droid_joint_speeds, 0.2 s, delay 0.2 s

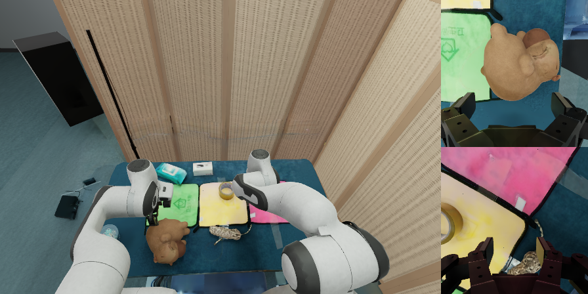R joints 8 -8 1 -140 -1 132 24, 458 -176 214, 0 -2 -100, -85 -52 1, 50. L joints 0 -40 0 -153 1 113 44, 331 256 302, -2 1 -100, -100 -2 2, 85. Camera -96 10 1159, 69 -3 -72, -3 -100 2

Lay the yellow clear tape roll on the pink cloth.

[0.02, 0.44, 0.05, 0.36, -0.01, 0.09, -0.35, 0.41, 0.00, 0.00, 0.00, 0.00, 0.00, 0.00, 0.00, 0.00]
